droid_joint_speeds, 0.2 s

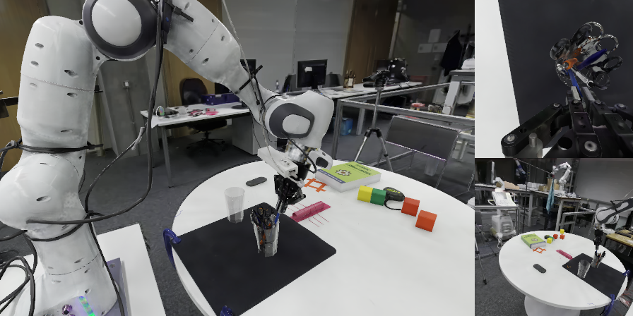R joints -5 20 -2 -113 6 117 -10, 538 -52 165, -25 11 -96, 3 99 11, 8. Camera 131 -582 590, 42 83 -37, 89 -46 -2

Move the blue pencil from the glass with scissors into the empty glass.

[0.00, -0.08, -0.01, 0.14, -0.01, -0.21, 0.02, 1.00]
